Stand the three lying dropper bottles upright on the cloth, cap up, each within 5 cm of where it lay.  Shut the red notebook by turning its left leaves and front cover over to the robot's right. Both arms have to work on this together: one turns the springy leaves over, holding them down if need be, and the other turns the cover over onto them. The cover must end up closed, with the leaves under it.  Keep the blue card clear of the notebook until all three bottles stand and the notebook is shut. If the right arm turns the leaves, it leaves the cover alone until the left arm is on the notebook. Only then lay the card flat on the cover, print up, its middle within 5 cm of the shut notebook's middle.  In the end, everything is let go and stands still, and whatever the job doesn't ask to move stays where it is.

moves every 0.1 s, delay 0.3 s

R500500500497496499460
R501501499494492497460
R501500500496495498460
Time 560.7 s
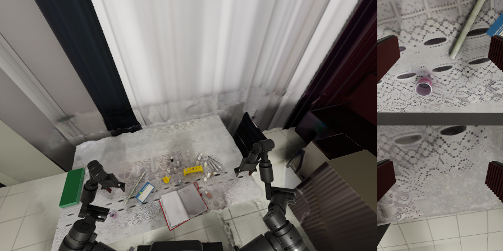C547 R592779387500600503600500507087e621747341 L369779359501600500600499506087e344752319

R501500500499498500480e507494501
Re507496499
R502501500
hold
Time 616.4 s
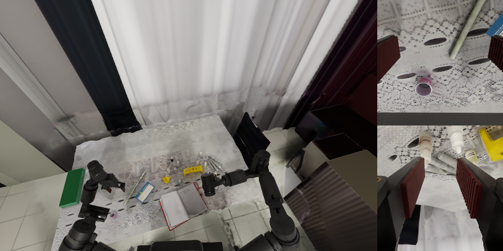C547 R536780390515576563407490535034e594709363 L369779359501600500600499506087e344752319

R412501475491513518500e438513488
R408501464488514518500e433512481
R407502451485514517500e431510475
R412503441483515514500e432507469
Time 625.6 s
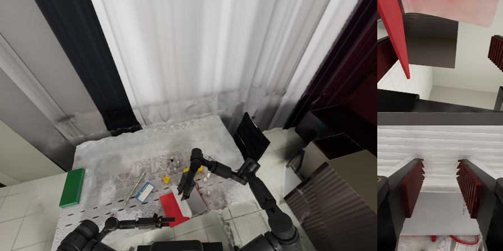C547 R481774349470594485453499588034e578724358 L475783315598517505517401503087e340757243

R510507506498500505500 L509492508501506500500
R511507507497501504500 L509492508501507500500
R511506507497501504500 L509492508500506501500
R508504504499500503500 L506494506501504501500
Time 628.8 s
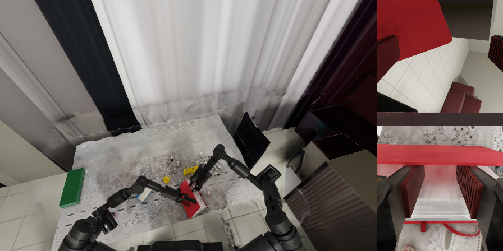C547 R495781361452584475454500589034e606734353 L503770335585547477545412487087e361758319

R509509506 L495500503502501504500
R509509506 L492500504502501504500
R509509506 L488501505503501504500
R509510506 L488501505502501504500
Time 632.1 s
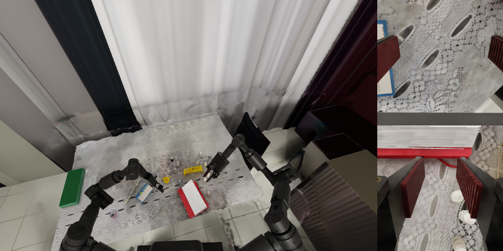C547 R524773379452584476454500589034e624724353 L433788366519598498585483450087e352734339

L493504499
hold
hold
hold
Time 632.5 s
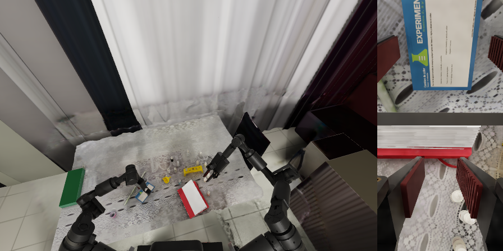C547 R524773379452584476454500589034e624724353 L408805368500600500585500447087e343739330

L500503501e500501499
L500509502e500502498
L500511502e500503497
L499506501e500502499
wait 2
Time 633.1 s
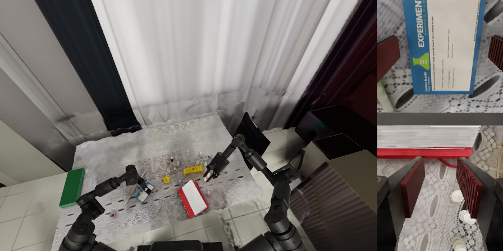C547 R524773379452584476454500589034e624724353 L408806369501600501585500448087e343740329

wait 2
L500501500
L501502499
L501502499
L501502499
L501503499
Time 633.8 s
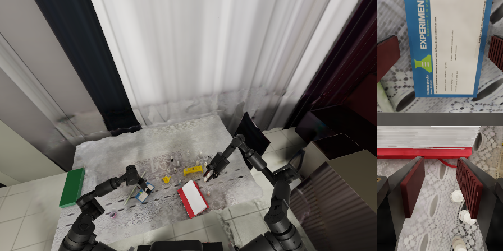C547 R524773379452584476454500589034e624724353 L408807369500600501585500448087e343740329

L501503499
L501502500
L501502500
L501502500
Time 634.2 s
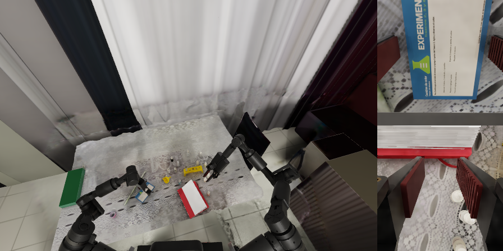C547 R524773379452584476454500589034e624724353 L408808369500600501585500448087e343740329

L500502500
L500503500
L500503499
L500503499
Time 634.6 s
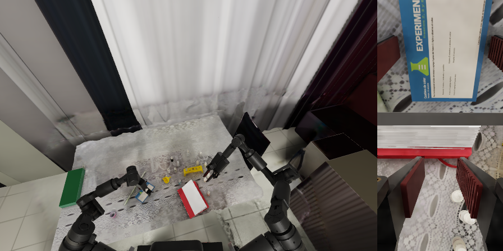C547 R524773379452584476454500589034e624724353 L408809369500600501585500448087e343741328

L500502500
L500500500
hold
L500499500
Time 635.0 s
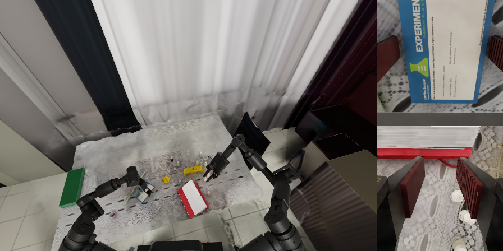C547 R524773379452584476454500589034e624724353 L408810369500600501585500448087e343741328

L500499499
hold
L500497500500500500481
L501494501500500500481
L501496500500500500485
L501499500500500500495
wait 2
L502479499500500500506
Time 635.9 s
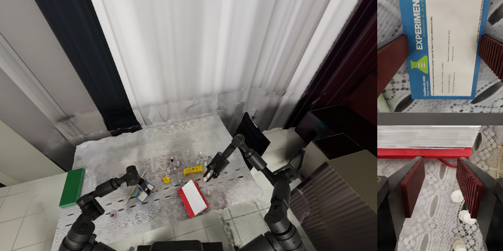C547 R524773379452584476454500589034e624724353 L408808369500600501585500447072e343740329

L504457499
L521456498
L536463496
L543467494
L545469492
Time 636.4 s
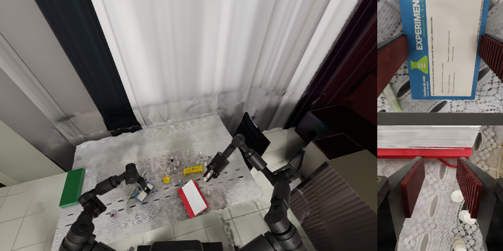C547 R524773379452584476454500589034e624724353 L410799368499600500585500448072e346738333

L528482495
L509494499
hold
hold
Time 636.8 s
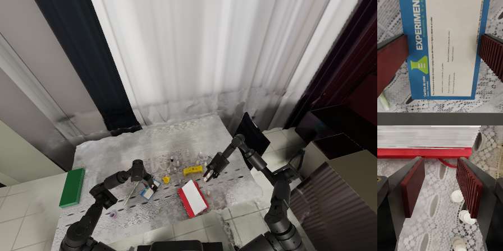C547 R524773379452584476454500589034e624724353 L426786366501600500585500448072e360734342

hold
L512503499499502499500e507500502
L541509496498508498500e526499506
L576515491498515496500e549496509
L601519484500520495500e566492509
L614521478502523495500e578487505
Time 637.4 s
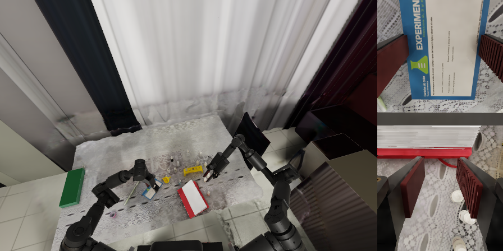C547 R524773379452584476454500589034e624724353 L431786366501600499584499445072e366733344

L609520476504523497500e579483498
L597516477506521498500e574480493
L574511482507516498500e557483490
L546506488505510499500e535489492
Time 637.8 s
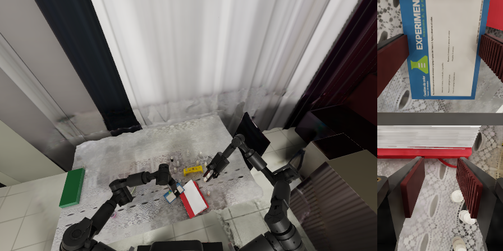C547 R524773379452584476454500589034e624724353 L472795360507600499564494423072e390730347

L518502495502504500500e514495496
L504500499
hold
hold
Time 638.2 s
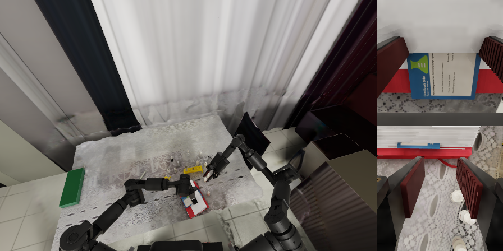C547 R524773379452584476454500589034e624724353 L499799354510599504546499411072e412724345

hold
L500501500
L500502500
L500503500
L500503500
L500502500e497494504
L500502500e497493505
L499503501
L500503500
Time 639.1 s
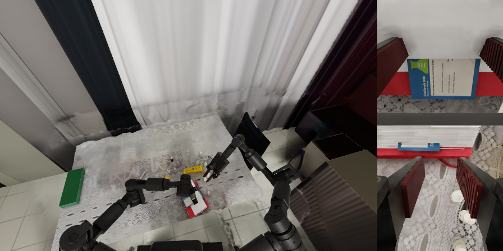C547 R524773379452584476454500589034e624724353 L499800355509599505546500411072e413724345

hold
L500502500
L500502500
L500502500e497494504
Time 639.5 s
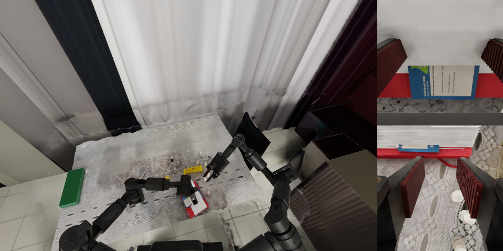C547 R524773379452584476454500589034e624724353 L499801355509599505546500411072e412722346

L500503500e497493504
L499502501
L500502501
L500500500
L500500500
hold
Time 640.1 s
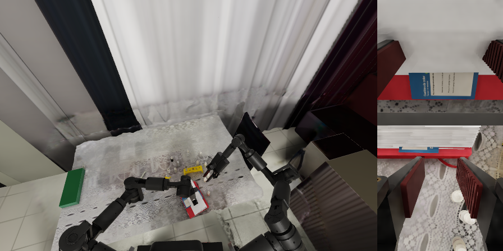C547 R524773379452584476454500589034e624724353 L499802355509599505546500411073e412721346

hold
L500500500500500500514
L500500500500500500513
L500500500500500500511
L500500500500500500505
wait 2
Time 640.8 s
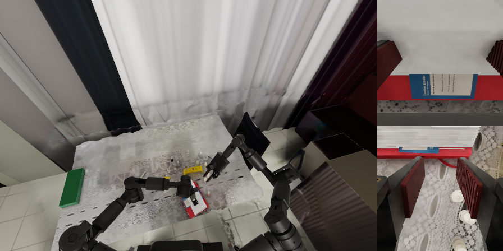C547 R524773379452584476454500589034e624724353 L499802355509599505546500411081e412721346

hold
L499481500
L499462499
L492455496
L483459492
L477463490
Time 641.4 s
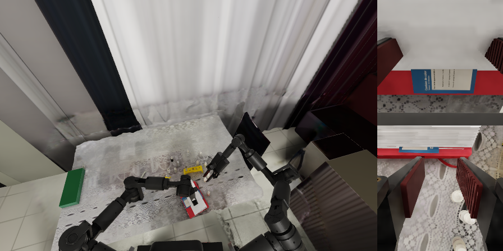C547 R524773379452584476454500589034e624724353 L498798355509600505546500411083e411719347

L474466489
L472467488
L471467488
L484481493
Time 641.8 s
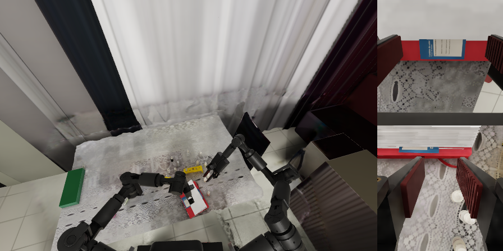C547 R524773379452584476454500589034e624724353 L491781350509599505546500411083e407713351

L496495499
hold
hold
hold
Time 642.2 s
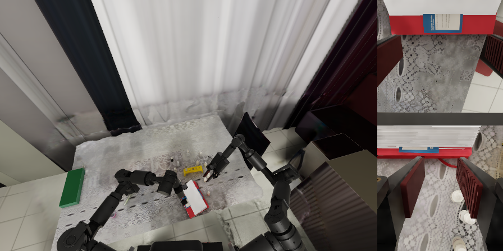C547 R524773379452584476454500589034e624724353 L483771346509599505546500411083e402710353

hold
hold
hold
hold
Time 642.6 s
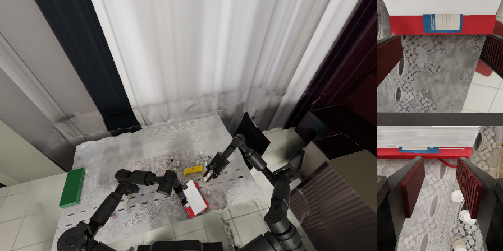C547 R524773379452584476454500589034e624724353 L483771346509599505546500411083e402710353

hold
hold
hold
hold
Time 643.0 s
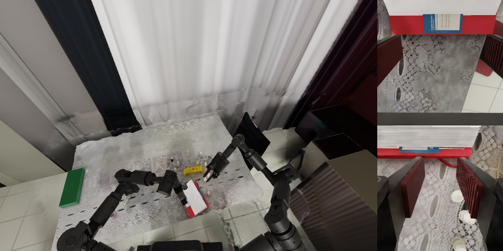C547 R524773379452584476454500589034e624724353 L483771346509599505546500411083e402710353

hold
hold
hold
hold
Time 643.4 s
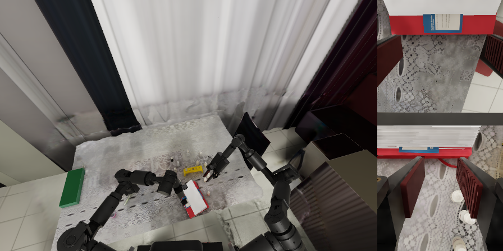C547 R524773379452584476454500589034e624724353 L483771346509599505546500411083e402710353

done
